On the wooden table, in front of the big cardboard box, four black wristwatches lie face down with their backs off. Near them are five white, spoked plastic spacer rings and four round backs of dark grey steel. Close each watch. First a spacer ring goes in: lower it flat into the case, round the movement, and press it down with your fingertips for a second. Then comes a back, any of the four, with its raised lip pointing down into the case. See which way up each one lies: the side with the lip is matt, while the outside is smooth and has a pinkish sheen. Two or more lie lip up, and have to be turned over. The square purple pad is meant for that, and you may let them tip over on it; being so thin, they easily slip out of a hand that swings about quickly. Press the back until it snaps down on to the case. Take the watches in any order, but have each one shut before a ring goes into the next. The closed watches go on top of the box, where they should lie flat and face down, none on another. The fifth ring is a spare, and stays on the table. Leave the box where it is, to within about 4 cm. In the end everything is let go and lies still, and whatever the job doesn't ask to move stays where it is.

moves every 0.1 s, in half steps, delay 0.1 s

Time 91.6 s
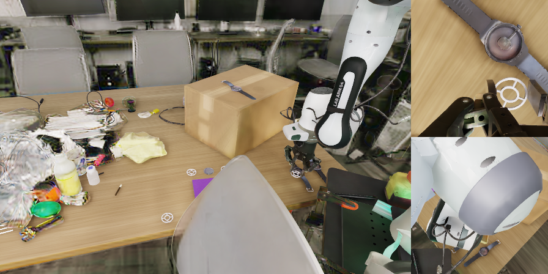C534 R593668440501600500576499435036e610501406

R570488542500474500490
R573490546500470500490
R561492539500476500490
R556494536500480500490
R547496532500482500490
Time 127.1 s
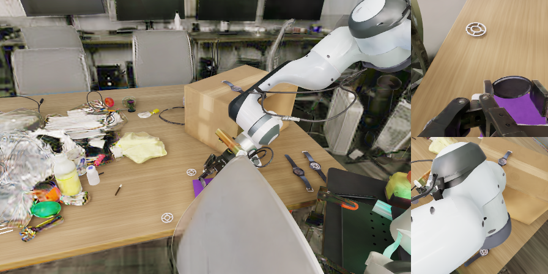C534 R500663417426557465453494588041e612535418

R479502550474520535490
R480512554486518526490
R480516554494514518490
R481516550498512515490
R483514549501510512490
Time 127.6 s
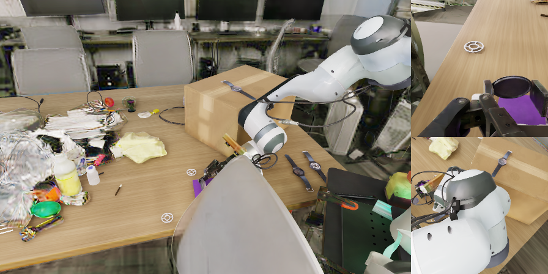C534 R500664416417541462459502591041e619545420

R488516550500510510490
R490518550502510510490
R492516549502508508490
R494512549502508508490e493520498
R493508547502508508490e493516498
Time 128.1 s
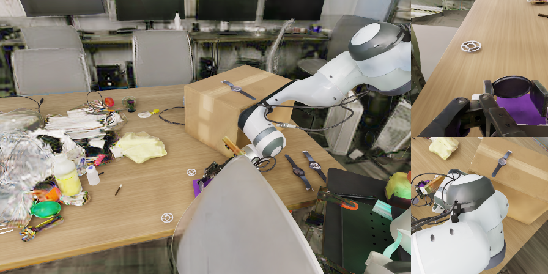C534 R498667417416538462460503592041e619549420

R495508547504508507490
R495506547503506505490
R497506546503506505490
R498506542503506503490
R499506529503504503490
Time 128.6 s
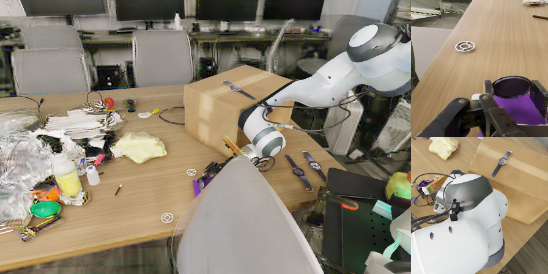C534 R498667420414537464462502592041e618550419

R499504513
R499504502
R499502496
hold
hold
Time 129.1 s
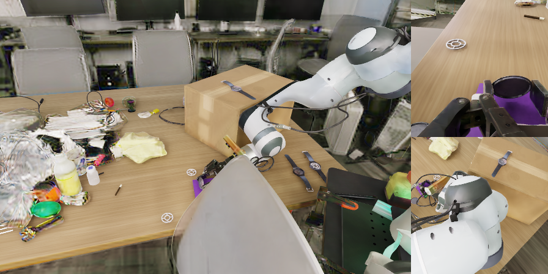C534 R497668423413536465463500593041e618551419

hold
hold
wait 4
R502496500500500498514
R502496500500500498514
R502496500500500498514
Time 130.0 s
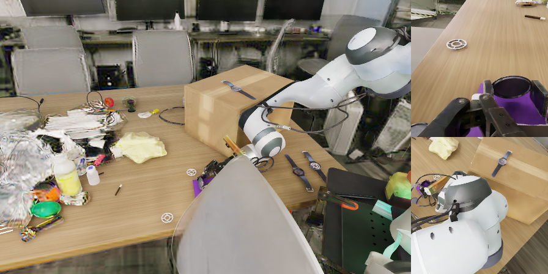C534 R497668422413536465463500593044e617551419

R502496500500500498508
R502498500
R502498500
hold
hold
hold
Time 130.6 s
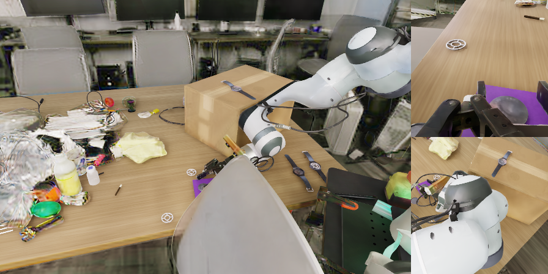C534 R497668423413536465463500593054e617551419

hold
hold
hold
hold
hold
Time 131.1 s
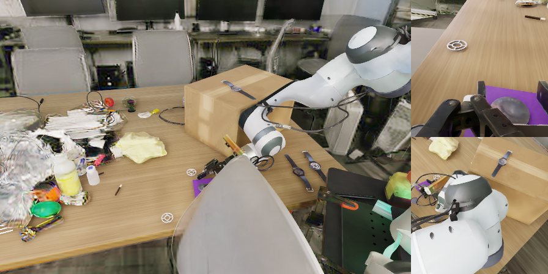C534 R498668422413536465463501593054e617550419

hold
R500496502512500491500
R502494501524502482500
R500486500535500475500
R499478496540498472500e468424496
R501476494542494471500e459424492
R502478493544492469500
